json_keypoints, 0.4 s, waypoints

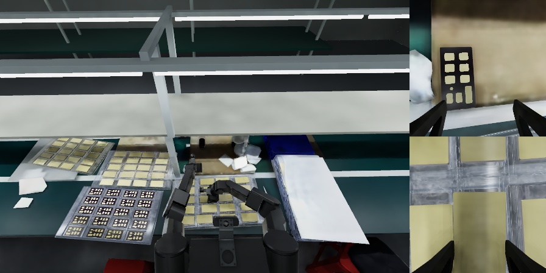R 400 43 79, -4 41 -91, 100 -1 -5, 52. L 644 131 83, 51 -18 -84, -6 -98 17, 71. Camera -118 76 1256, 68 -1 -73, -3 -100 -1
{"right": {"points": [405.0, -6.1, 188.8, 364.2, 43.8, 81.2, 436.5, 42.9, 77.7]}, "left": {"points": [582.5, 152.7, 184.0, 641.3, 86.8, 91.0, 646.7, 176.0, 75.4]}}

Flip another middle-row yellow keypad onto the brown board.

{"right": {"points": [418.9, -64.7, 202.3, 380.8, 30.6, 131.9, 443.4, 19.3, 113.7]}, "left": {"points": [492.8, 204.5, 190.1, 549.0, 97.3, 146.5, 571.6, 170.1, 94.5]}}
